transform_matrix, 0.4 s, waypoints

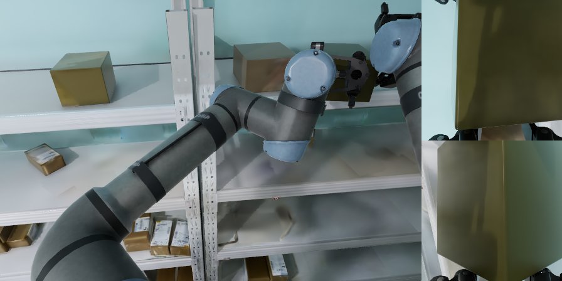R 501 -391 445, 65 12 -75, 76 -6 65, 48. L 508 -249 446, 88 -34 -32, -33 3 -94, 47. Camera -181 -5 696, 83 4 -55, 3 -100 -2
right matrix: -0.034 0.761 0.648 0.501 0.990 -0.062 0.125 -0.391 0.135 0.646 -0.751 0.445; gripper: 0.048
left matrix: -0.334 -0.333 0.882 0.508 -0.938 0.032 -0.344 -0.249 0.086 -0.942 -0.323 0.446; gripper: 0.047

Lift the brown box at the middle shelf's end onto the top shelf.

right matrix: -0.080 0.761 0.643 0.536 0.986 -0.033 0.163 -0.397 0.145 0.647 -0.748 0.445; gripper: 0.047
left matrix: -0.311 -0.335 0.890 0.536 -0.946 0.016 -0.324 -0.262 0.095 -0.942 -0.321 0.444; gripper: 0.046
